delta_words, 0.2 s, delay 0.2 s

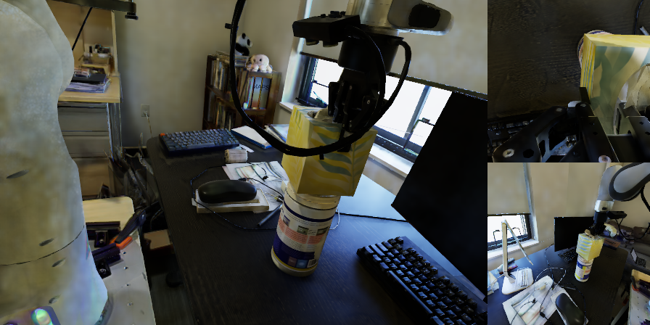R 182 146 425, 0 100 -1, -16 1 99, 21. Camera 465, 6 44 90, 99 -13 0

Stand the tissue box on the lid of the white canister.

R right 6 down 6 away 8 tipaway 0 close 21
